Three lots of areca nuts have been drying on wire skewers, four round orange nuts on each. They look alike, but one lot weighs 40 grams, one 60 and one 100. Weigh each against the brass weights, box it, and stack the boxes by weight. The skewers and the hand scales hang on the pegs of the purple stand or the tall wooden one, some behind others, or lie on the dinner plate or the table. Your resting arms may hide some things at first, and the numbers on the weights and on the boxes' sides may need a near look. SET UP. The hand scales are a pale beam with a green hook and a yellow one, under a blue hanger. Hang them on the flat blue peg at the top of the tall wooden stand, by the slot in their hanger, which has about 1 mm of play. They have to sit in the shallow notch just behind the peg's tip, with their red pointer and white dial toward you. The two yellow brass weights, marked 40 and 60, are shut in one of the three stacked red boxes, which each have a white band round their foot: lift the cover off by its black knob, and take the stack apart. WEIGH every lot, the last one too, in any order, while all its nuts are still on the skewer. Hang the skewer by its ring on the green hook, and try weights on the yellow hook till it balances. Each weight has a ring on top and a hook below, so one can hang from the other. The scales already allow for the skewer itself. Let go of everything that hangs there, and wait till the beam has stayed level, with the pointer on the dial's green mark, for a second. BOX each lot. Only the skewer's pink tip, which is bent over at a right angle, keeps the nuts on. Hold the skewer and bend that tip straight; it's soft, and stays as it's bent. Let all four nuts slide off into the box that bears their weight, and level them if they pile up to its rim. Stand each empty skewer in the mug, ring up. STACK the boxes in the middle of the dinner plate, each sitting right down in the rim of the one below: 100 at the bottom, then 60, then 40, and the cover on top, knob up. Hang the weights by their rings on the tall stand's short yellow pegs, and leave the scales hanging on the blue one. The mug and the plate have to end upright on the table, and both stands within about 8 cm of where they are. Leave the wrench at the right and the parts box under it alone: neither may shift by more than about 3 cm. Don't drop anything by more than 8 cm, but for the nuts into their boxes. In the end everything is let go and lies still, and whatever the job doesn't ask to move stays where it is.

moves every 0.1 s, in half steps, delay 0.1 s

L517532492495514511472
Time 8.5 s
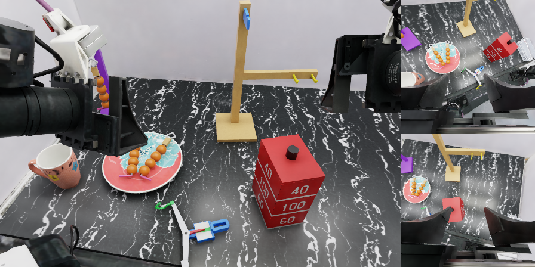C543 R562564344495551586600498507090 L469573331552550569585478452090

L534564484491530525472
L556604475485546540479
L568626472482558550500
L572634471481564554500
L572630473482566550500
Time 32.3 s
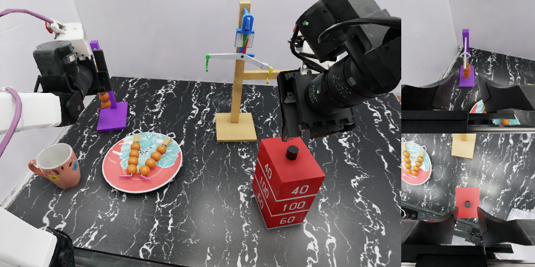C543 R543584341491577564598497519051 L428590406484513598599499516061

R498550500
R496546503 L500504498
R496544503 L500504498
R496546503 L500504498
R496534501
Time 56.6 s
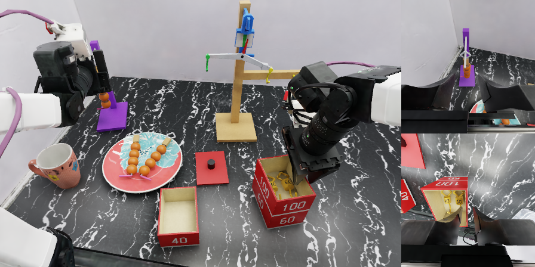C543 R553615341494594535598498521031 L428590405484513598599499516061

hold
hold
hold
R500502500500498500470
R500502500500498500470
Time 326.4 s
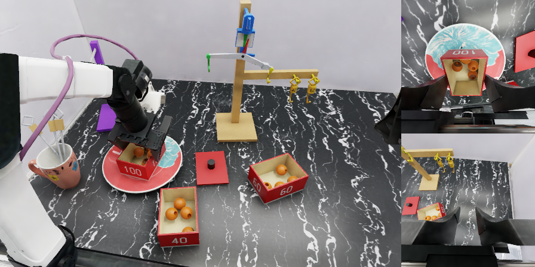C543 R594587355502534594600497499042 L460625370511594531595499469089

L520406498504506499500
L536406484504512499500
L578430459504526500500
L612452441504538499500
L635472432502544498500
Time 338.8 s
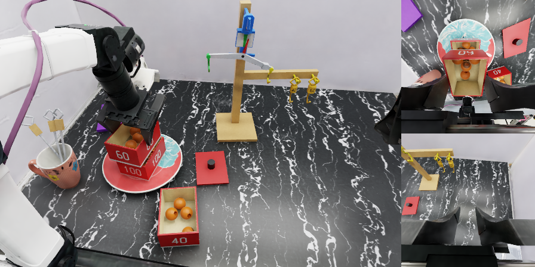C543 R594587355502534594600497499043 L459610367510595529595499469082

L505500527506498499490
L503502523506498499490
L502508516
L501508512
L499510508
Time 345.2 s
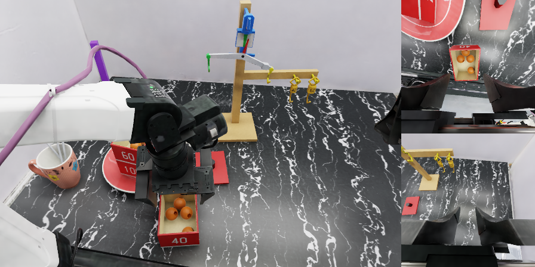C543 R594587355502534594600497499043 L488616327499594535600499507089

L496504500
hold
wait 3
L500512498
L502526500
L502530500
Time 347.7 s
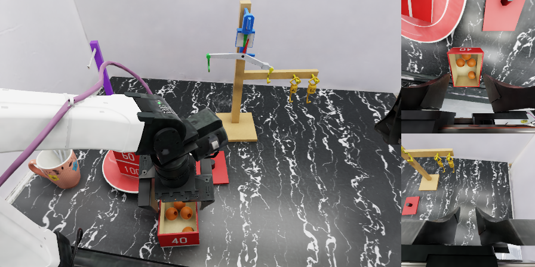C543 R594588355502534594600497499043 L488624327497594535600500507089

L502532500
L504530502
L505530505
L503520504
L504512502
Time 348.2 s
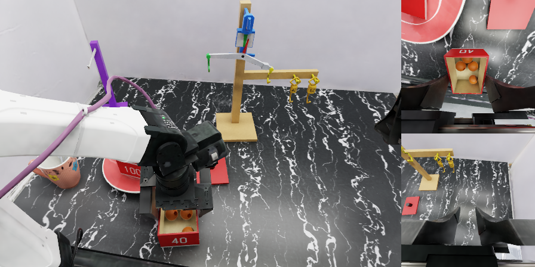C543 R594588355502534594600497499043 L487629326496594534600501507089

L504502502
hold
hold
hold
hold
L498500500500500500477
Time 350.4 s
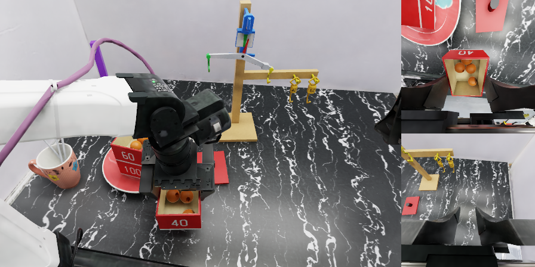C543 R594588355502534594600497499043 L490604330505593537600497495082

L427386551495536507490
L407432571493532509490
L407458581495530505490
L417470588498530502490
L428474596500532498490
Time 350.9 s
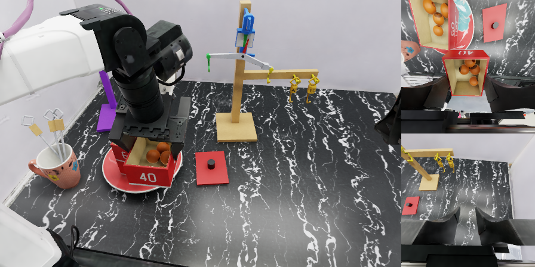C543 R594588355502534594600497499043 L473595344502595532599502488082

L437474601503532494490
L444478608505532493490
L460478594507528491490
L474478579509526491490
L498476552509522491490
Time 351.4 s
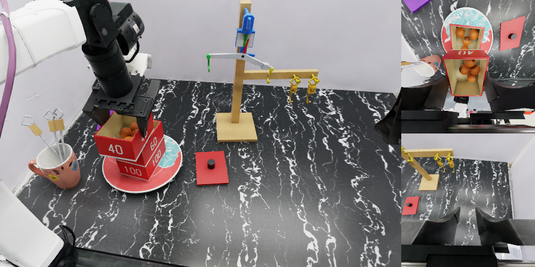C543 R594588355502534594600497499043 L457595361504596529597503477082

L510474533509516491490
L517474522509512491490
L518474518509508491490
L516476516509504491490
L516476516509502491490
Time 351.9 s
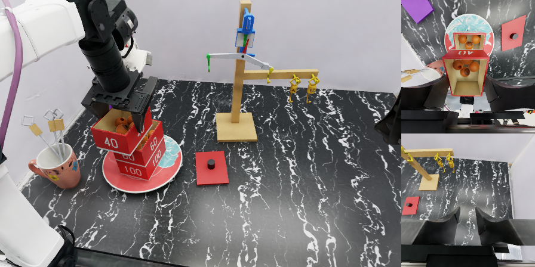C543 R594588355502534594600497499043 L457595363507595529596502472082

L514480514507502491490
L511488509505502495490
L507494507
L503500504
hold
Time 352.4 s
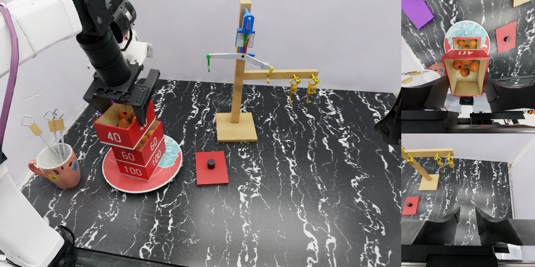C543 R594588355502534594600497499043 L458592364510594532596499471082

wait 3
L504504515
L508506529
L510510535
L510514533502502500490
L504516519
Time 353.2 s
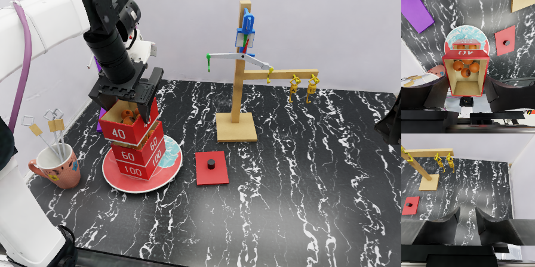C543 R594588355502534594600497499043 L460594369510594531596499471082

L501514508
L500518504
L498526498
L497526494
L495522489
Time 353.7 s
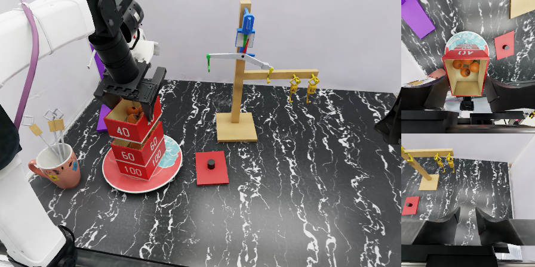C543 R594588355502534594600497499043 L461596371511594533595500470082

L495512491
L495512489
L496512487
L494512487
L494510487
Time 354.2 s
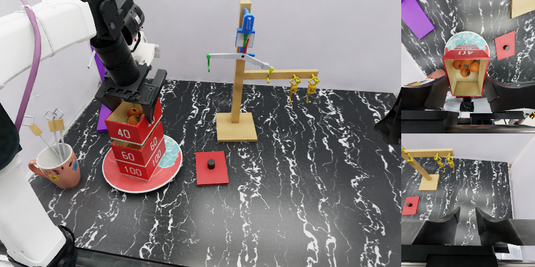C543 R594588355502534594600497499043 L461598371510594532595500470082

L495502491
L497496496
L498492500
L498492500
L498494500
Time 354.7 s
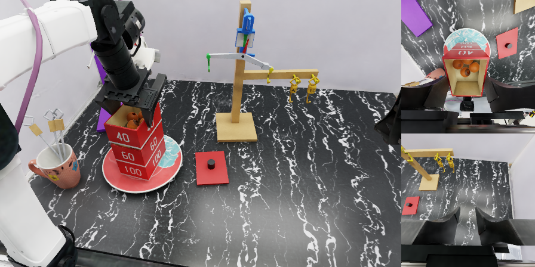C543 R594588355502534594600497499043 L460598370510594532595500470082

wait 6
L500502500
L502504500
L502506500
L502508498
L502510498
L504512499
L504514500
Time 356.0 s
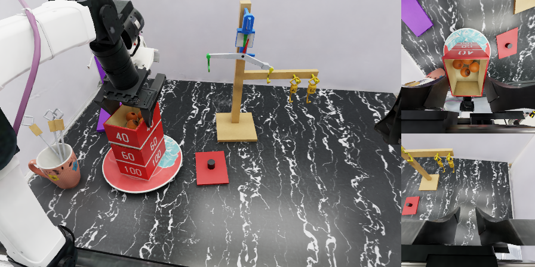C543 R594588355502534594600497499043 L460598370510594532595500470082

L504516500
L504514500
L504508500
L504508500
L504508500
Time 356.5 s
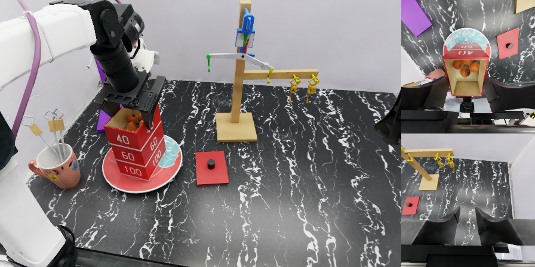C543 R594588355502534594600497499043 L460599370510594532595500470082

L504508500
L504508500
L504508500
L504508500
L502506500
L502506500
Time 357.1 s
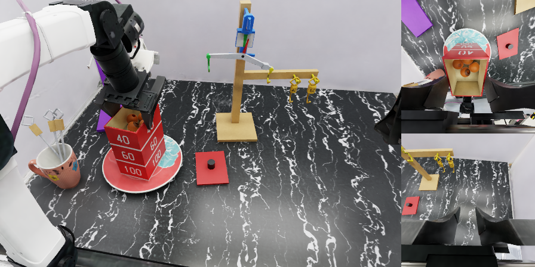C543 R594588355502534594600497499043 L460600370511594533595500470082

L502506500
L502506500
L500506500
L500506500
L500506500
L500506500
L500506500
L500506500500500500514
L500506500500500500509
L500506500500500500508
L500494502
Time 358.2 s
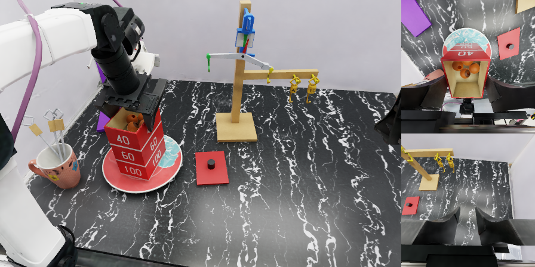C543 R594588355502534594600497499043 L460602370510594532595500470089

L500490502
L500490500
L500490500
L500468500
L500446500
L502428500
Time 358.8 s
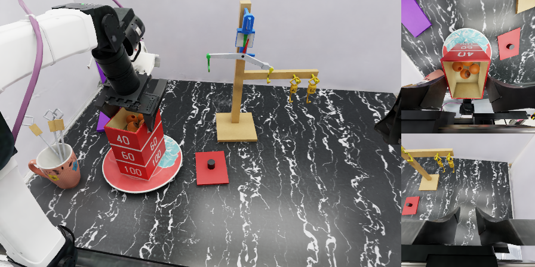C543 R594588355502534594600497499043 L460597371511593535595500470089

L501424494
L510434471496494501500
L520440452496490501500
L549462413504474500500
L570476388514460500500
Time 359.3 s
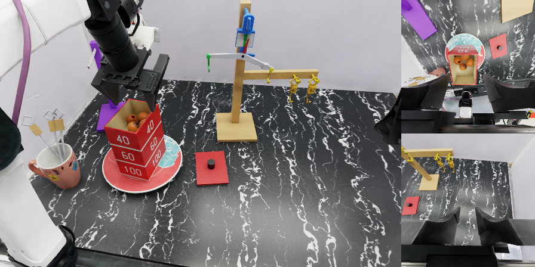C543 R594588355502534594600497499043 L466587369512592536596498471089

L586494374522448499500
L591504382531438498500
L588540442531438498500
L584572490527440497500
L570600541520450498500
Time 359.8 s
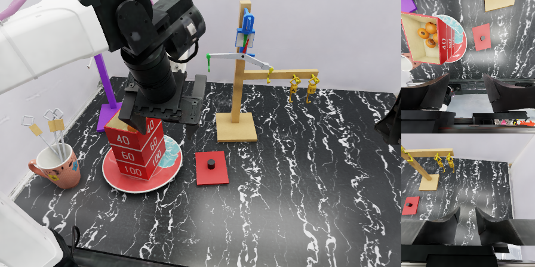C543 R594588355502534594600497499043 L489592346504588547600500492089

L562612572518462500500
L558612588516474498500
L557610592514482498500
L555604591515488496500
L553604591512490497500
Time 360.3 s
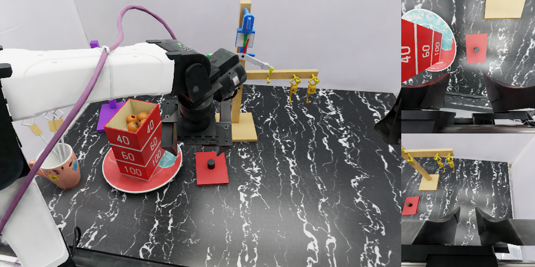C543 R594588355502534594600497499043 L501614358498587549600501503089

L541586576512492499500
L531566560512494501500
L515530544512496499500
L504504535512496499500
L497492528512496501500
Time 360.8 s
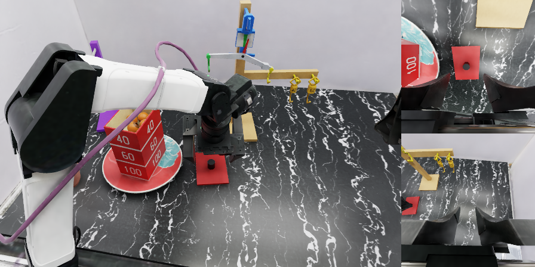C543 R594588355502534594600497499043 L508626364499587550600499504089

L489492521510496503500
L488492519507496505500
L488494519507496505500
L488494517507496505500
L490494513506498503500
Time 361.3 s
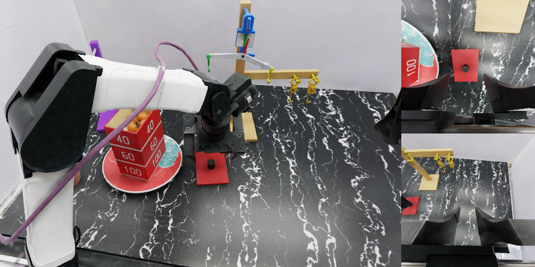C543 R594588355502534594600497499043 L507626366497585552600499506089

L497496508
hold
hold
hold
hold
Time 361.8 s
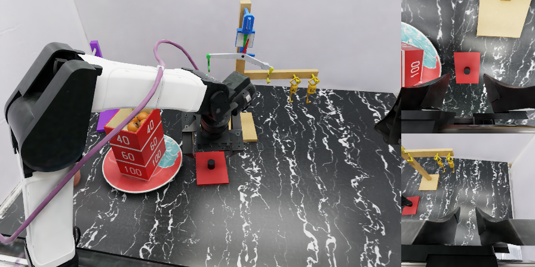C543 R594588355502534594600497499043 L506625367496584554600500506089

L502510498500500500461
L502522500500500500461
L502532500500500500471
L498542498
L493552493
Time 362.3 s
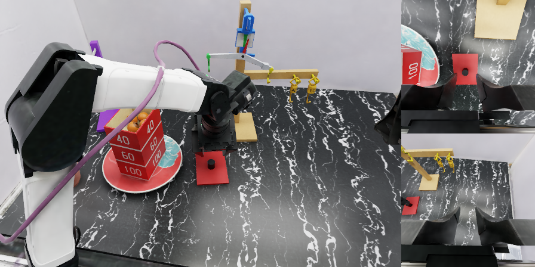C543 R594588355502534594600497499043 L508626369498583556600498506050

L489556491496500503500
L491554491496500503500
L491552491
L493542493
L491534491
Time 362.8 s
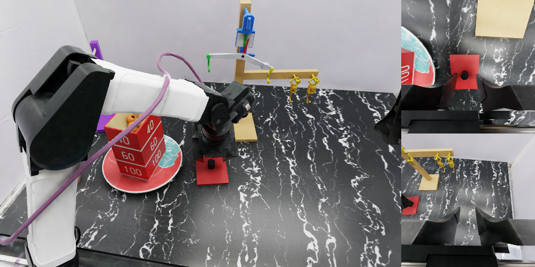C543 R594588355502534594600497499043 L508632369498583555600498506050

L491526491
L489524491496500503500
L487524488493500505500
L488524486493500505500
L487522488493500505500
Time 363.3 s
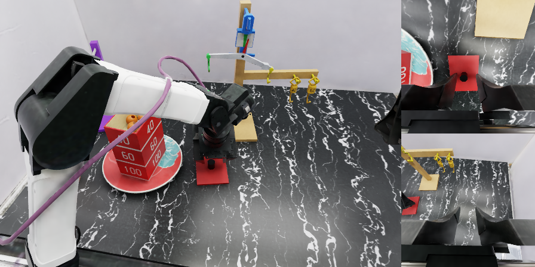C543 R594588355502534594600497499043 L507634368498583555600499506050

L491516489
L497508494
hold
hold
hold
L500500498498502500460
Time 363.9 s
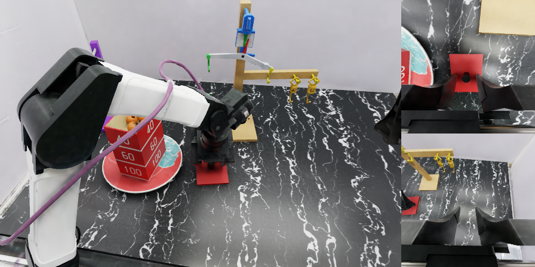C543 R594588355502534594600497499043 L506635368496584554600500507050

L500500498498500500460
L500500498498500500460
L500498498500500500481
L500498498500500500481
L500498498500500500481
